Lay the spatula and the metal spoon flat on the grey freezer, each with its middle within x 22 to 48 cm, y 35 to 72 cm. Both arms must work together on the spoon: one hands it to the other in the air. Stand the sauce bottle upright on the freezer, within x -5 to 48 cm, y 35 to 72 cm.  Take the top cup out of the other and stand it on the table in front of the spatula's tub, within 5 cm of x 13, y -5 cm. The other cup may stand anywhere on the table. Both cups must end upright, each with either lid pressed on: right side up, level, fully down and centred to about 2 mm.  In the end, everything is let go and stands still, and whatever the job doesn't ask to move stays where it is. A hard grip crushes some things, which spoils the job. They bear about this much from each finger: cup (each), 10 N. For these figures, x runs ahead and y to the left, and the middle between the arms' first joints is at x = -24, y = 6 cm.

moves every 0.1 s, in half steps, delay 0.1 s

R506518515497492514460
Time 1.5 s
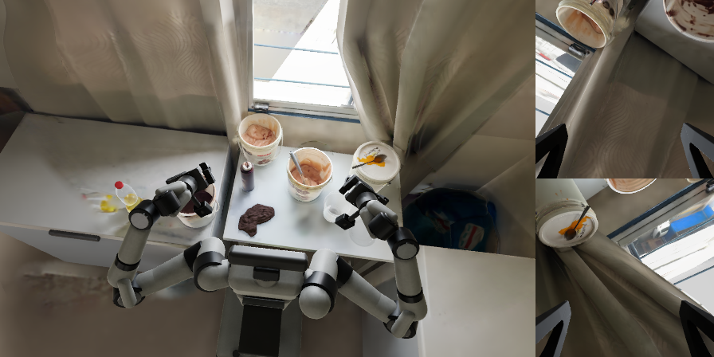C562 R579714356507561579418458539089e607746264 L453720368509566575411540476089e406747283

R511532529495486529460
R518544536494484537460
R518540534496484537477
R520542534494484535494
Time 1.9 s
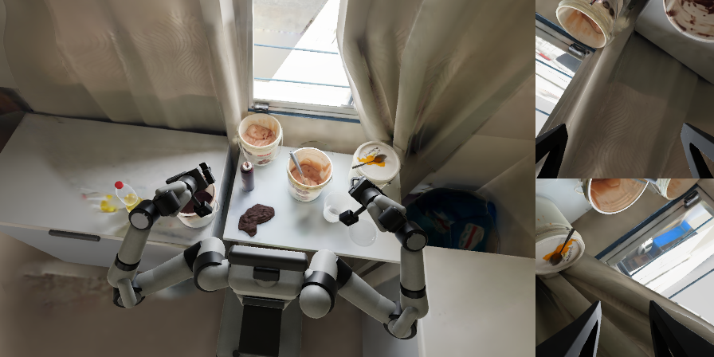C562 R580722363483563576425442531033e607747264 L453720368509566575411540476089e406747283

R518540534494484535500
R516540537493486531500e508512523
R514540537493486529500e511510527
R516534541494492523500
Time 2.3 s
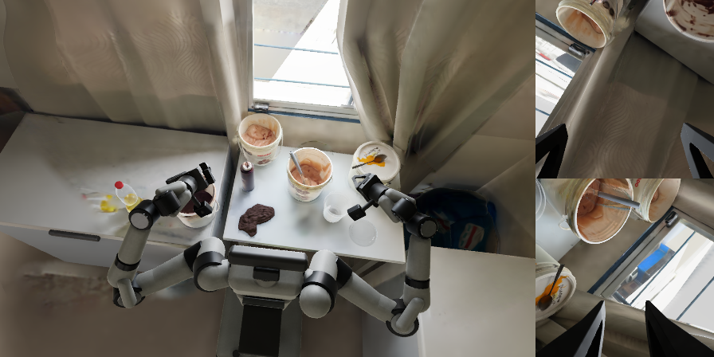C562 R582732370459561568438427528032e608748266 L453720368509566575411540476089e406747283

R521536544492498519500
R517550546488496515500
R511530531493498509500
R511530533490506499500
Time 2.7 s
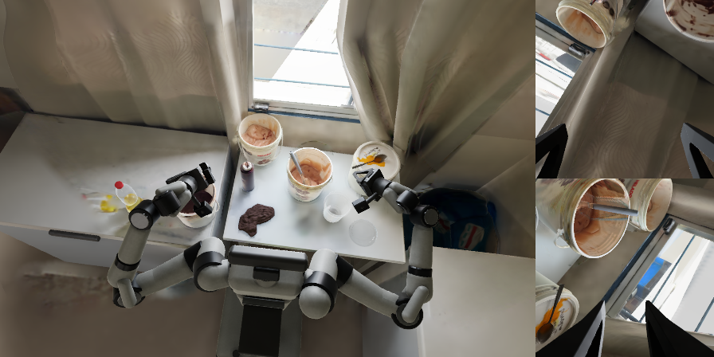C562 R586741378451560563446422532032e611746271 L453720368509566575411540476089e406747283

R515538543485512493500
R519554550479516490500
R513532533487512493500
R511526529489514487500
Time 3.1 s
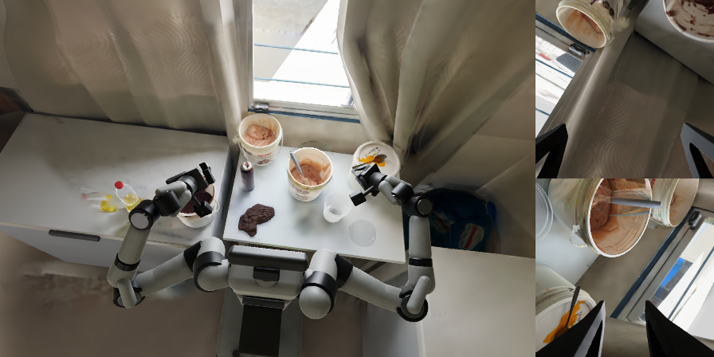C562 R588749385459569559445429544032e613741275 L453720368509566575411540476089e406747283

R516534537484520482500
R512546539479520476500
R512550535477522472500
R514546535477522472500
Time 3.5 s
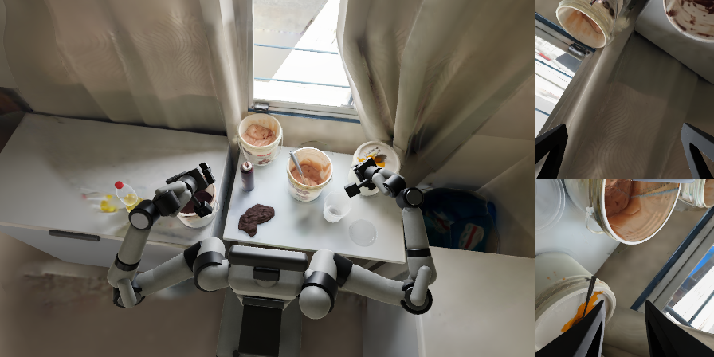C562 R592756393479580556444443560032e615735281 L453720368509566575411540476089e406747283

R512546535477522472500
R514548535477522470500
R511544533477522470500
R511544533477522472500
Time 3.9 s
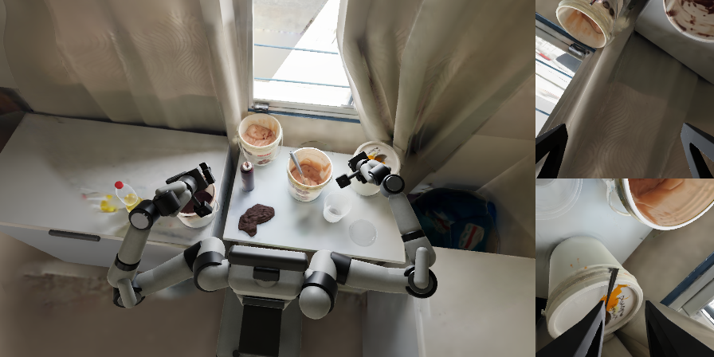C562 R594766400502590544446464576032e615725291 L453720368509566575411540476089e406747283

R516542535477522472500
R520538534479522472500e476418583
R513532529484518478500e472428575
R507518525488514481500
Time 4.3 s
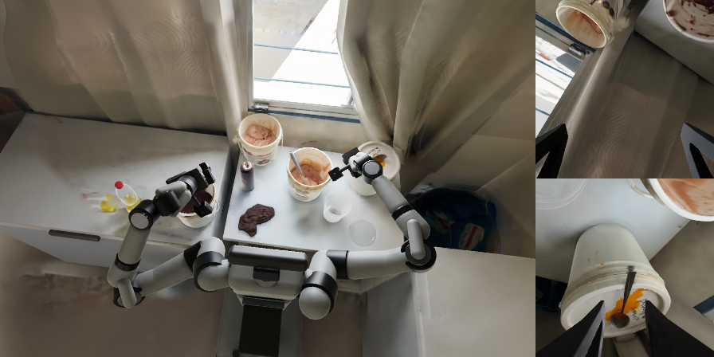C562 R597776405524593527454487588032e612713305 L453720368509566575411540476089e406747283

R504498522497508488500
R505506514495508490500
R507512509493510493500
R507514509493508493500
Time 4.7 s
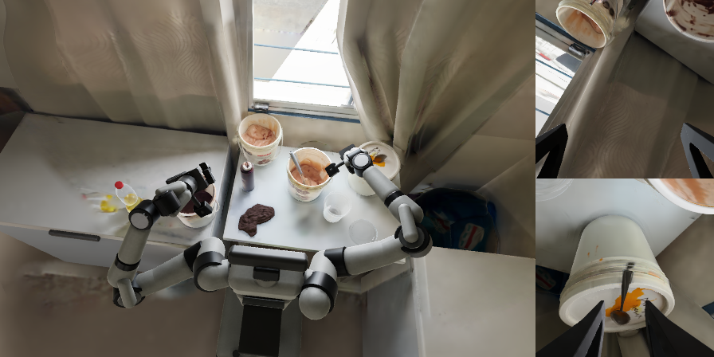C562 R597776410531592524457492590032e608707313 L453720368509566575411540476089e406747283

R509514505493508493500
R511512507493510493500e479480530
R509512507493510493500e475478531
R507508509495508490500
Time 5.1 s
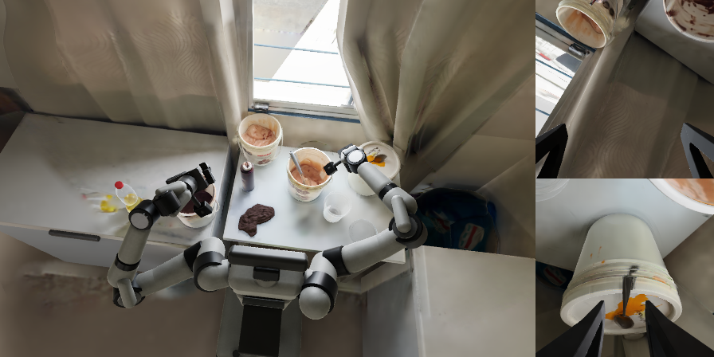C562 R598781410537592516461500592032e605705318 L453720368509566575411540476089e406747283

R503496512499504494500
R503496506
R504498502
R504498500
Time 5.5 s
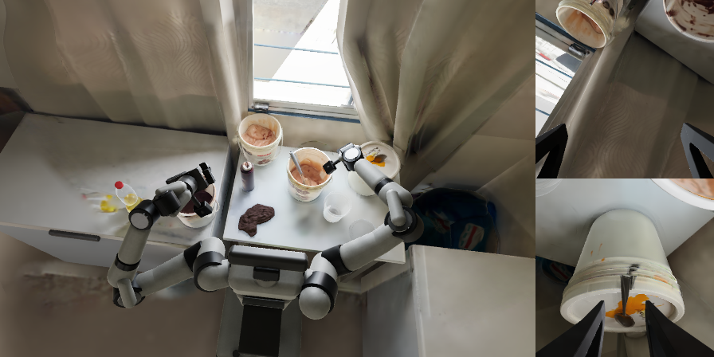C562 R599780412539591516462500593032e602704321 L453720368509566575411540476089e406747283

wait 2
R508514503
R515526507500502500500
R515524505
R512524503
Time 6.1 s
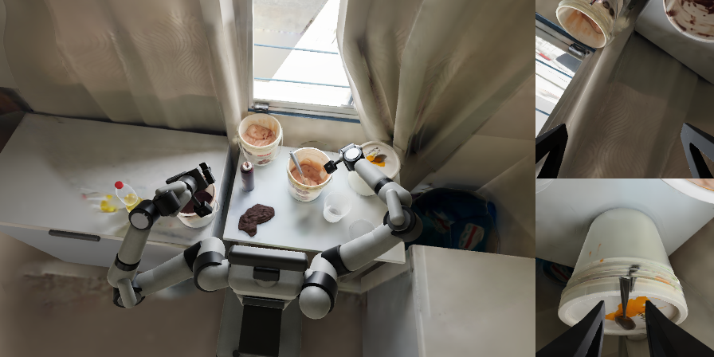C562 R600783412539591515464501593032e602705322 L453720368509566575411540476089e406747283

R511522507e489494513
R513524505500502500500e488492515
R506512503
R505502510
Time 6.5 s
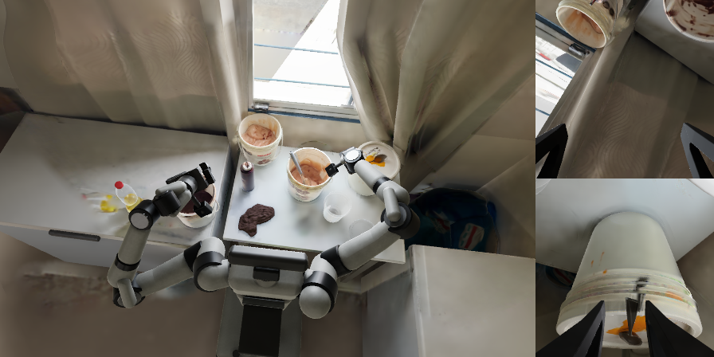C562 R603787413539591513465501594032e601705324 L453720368509566575411540476089e406747283

R505508506
R504512504
R504516504e491494511
R506516503e489492511
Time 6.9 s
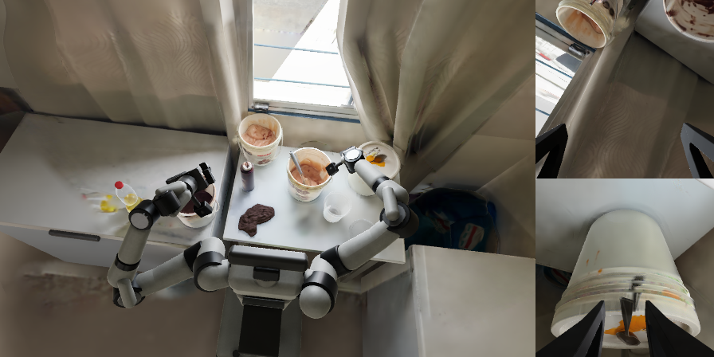C562 R604789414539591514465500594032e600705325 L453720368509566575411540476089e406747283

R504508502
R501496506502498500468
R501494506502498500468
R500496504502498500482
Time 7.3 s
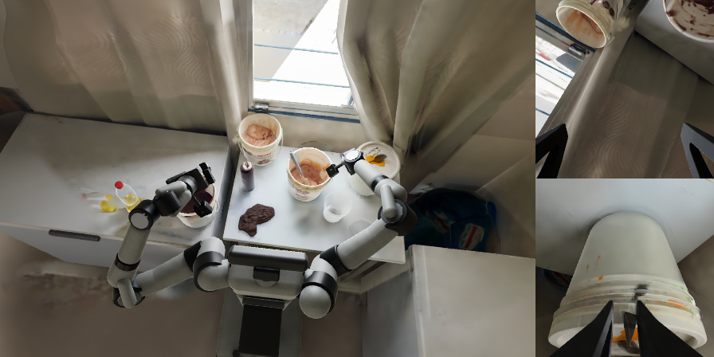C562 R604791413539591514465501594010e599705326 L453720368509566575411540476089e406747283

R500496504502500500491
R502496504502500500491
R502496502502500498491
hold
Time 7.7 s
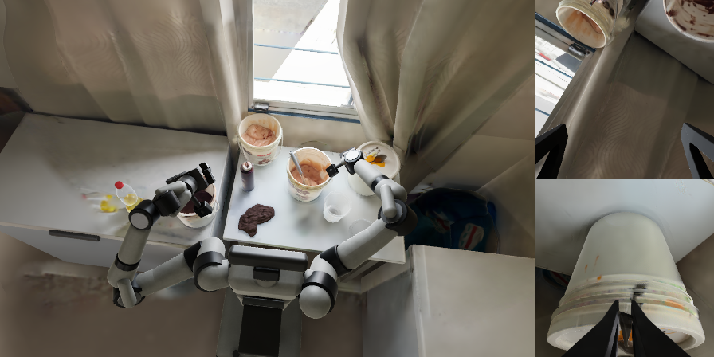C562 R604791414539591514465500594010e599705326 L453720368509566575411540476089e406747283

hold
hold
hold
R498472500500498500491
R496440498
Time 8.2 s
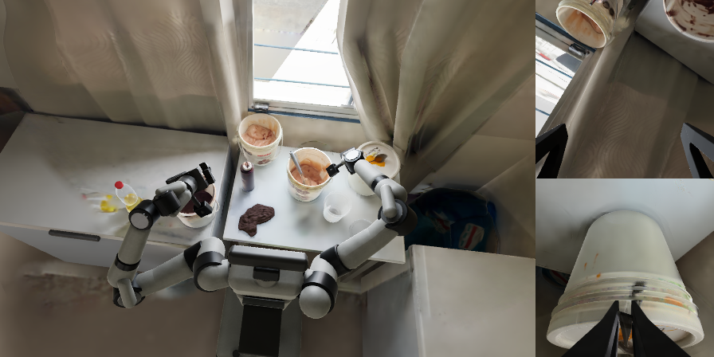C562 R604790414539591515464500593010e599703325 L453720368509566575411540476089e406747283

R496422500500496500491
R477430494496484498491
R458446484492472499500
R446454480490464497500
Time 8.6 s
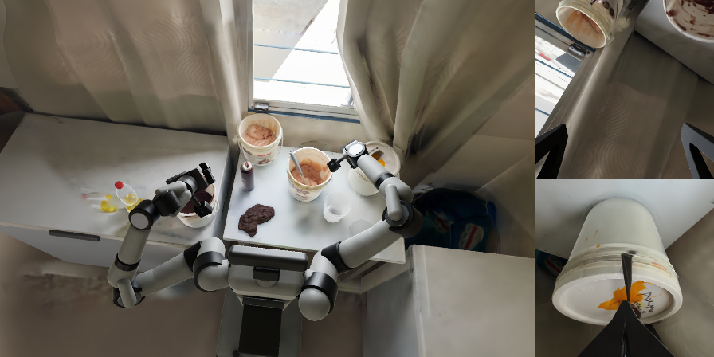C562 R599776413538591518454502589000e600697322 L453720368509566575411540476089e406747283

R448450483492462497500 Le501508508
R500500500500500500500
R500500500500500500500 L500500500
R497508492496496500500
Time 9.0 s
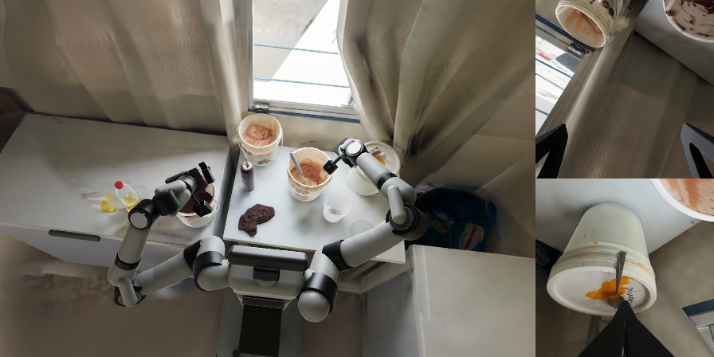C562 R596772412537590520446504584000e600694320 L453720369509566575412540476089e406747284

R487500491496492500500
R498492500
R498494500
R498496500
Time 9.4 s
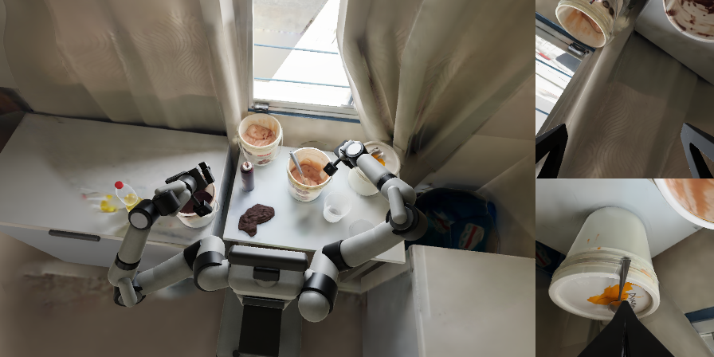C562 R594772411537591520443505582000e600694320 L453720368509566575412540476089e406747284

hold
hold
hold
hold
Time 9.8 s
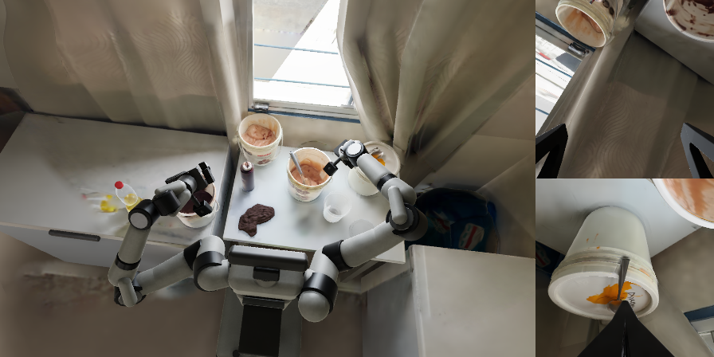C562 R594772411536591520443505582000e600695320 L453720368509566575412540476089e406748284

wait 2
R504510502502506500532
R506520503502510502532
R506524503504512502525
R502520502502506502506
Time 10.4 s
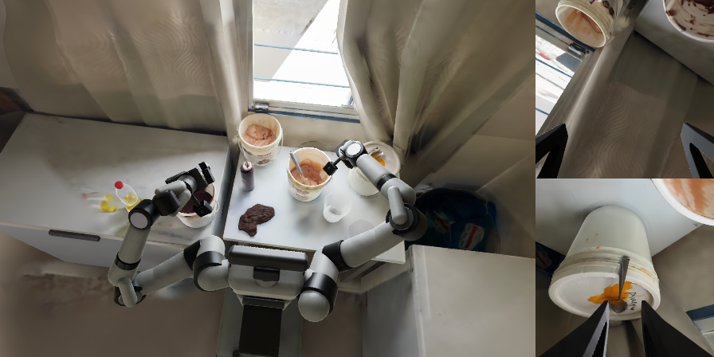C562 R595774412538591520446504584031e600695320 L453720368509566575412540476089e406748284

R500514504502504502500
R501514506504506502500
R502518504504508504500
R500518504504508504500
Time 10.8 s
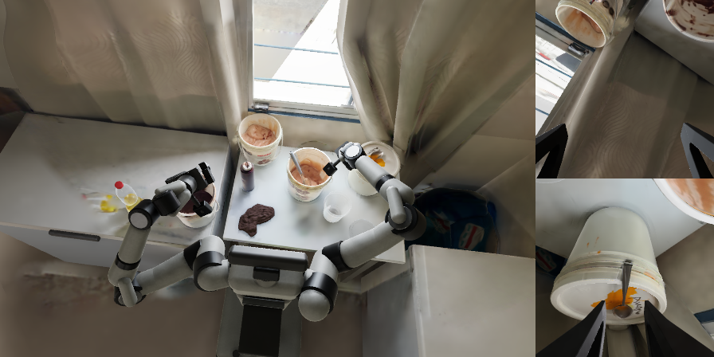C562 R596776412538590519449503586031e600697321 L453720368509566575412540476089e406748284

R501516506504508504500
R498512504
R498506504
R498502504
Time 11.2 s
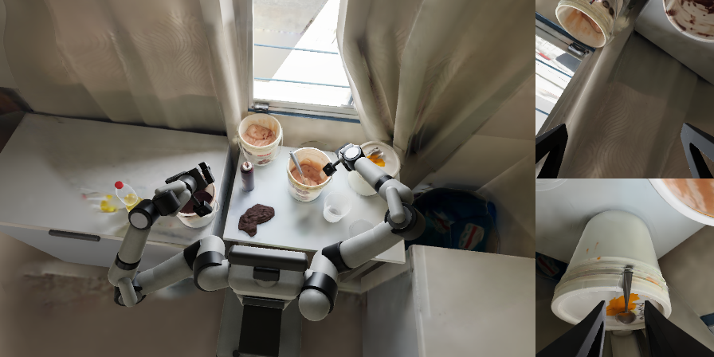C562 R596778412538591519452501588031e601698321 L453720368509566575412540476089e406748284

R498502504
R498502504
R498502504
hold
hold
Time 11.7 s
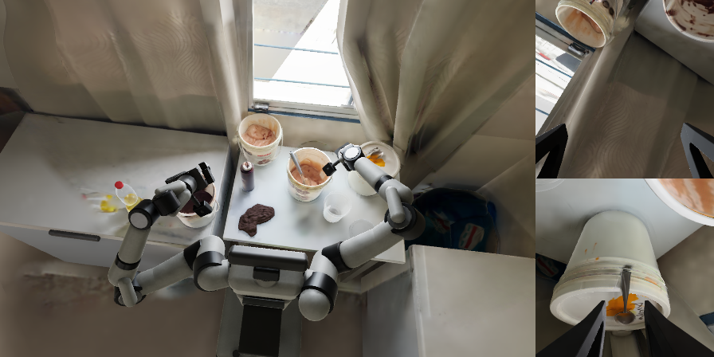C562 R596779412537591520452500588031e600698322 L453720368509566575412540476089e406748284

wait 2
R507516505
R513532509
R510528503
R508526499
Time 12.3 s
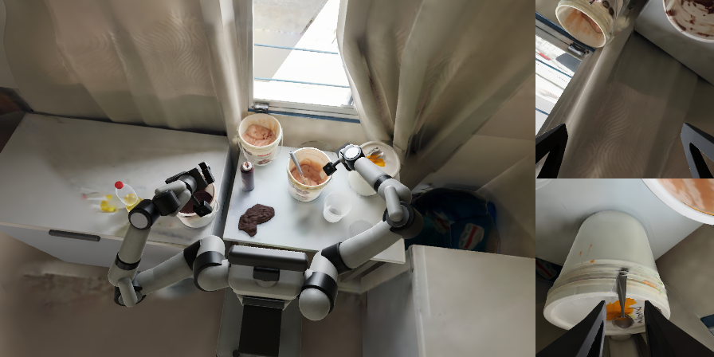C562 R597783414536591520453500588031e600700323 L453720368509566575412540476089e406748284

R511524505
R512526503
R510520499
R510516499
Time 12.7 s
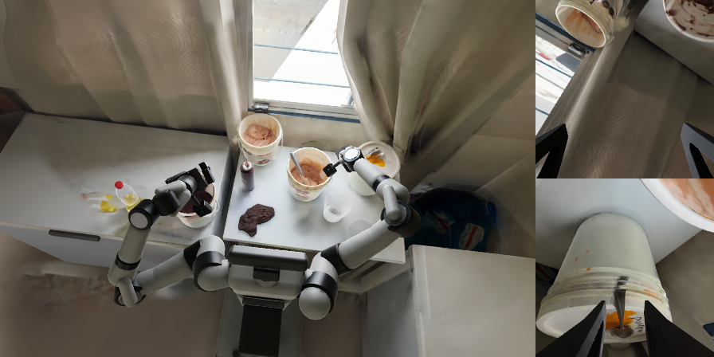C562 R598786415536591520453499588031e600702324 L453720368509566575412540476089e406748284

R512514501
R510520499
R510522497
R510520497
